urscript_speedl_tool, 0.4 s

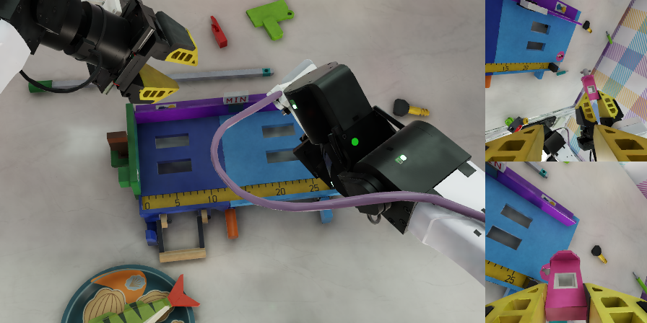R 142 657 340, 6 76 64, 72 -48 50, 24. L -50 593 376, 73 68 7, 59 -68 43, 34. Camera 859, 4 91 41, 100 -4 0

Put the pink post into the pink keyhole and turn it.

speedl(in_tool([-0.064, 0.062, 0.051, 0.23, -0.37, 0.32]), a=5) # right
rq_move(255) # right
speedl(in_tool([0.045, 0.015, -0.013, 0.07, 0.12, 0.52]), a=5) # left
rq_move(162) # left
